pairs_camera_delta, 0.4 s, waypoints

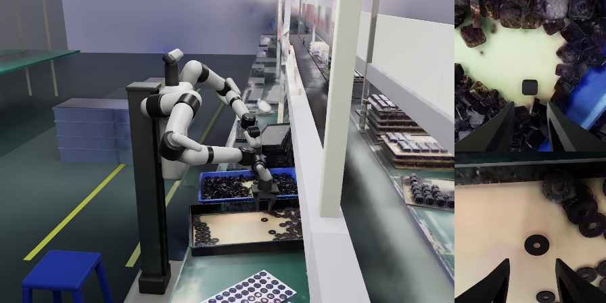R 142 224 1649, -2 94 35, 100 -1 7, 41. L 128 98 1971, 0 94 35, -42 -31 85, 30. Camera 824, 0 -94 -34

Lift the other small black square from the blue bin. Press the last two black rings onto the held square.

R: position x=+2 y=+0 z=-1 rotation rx=+0.0 ry=+0.5 rz=-0.9 grip=+1 | L: position x=+2 y=+4 z=+0 rotation rx=-0.5 ry=+0.2 rz=-0.4 grip=-1
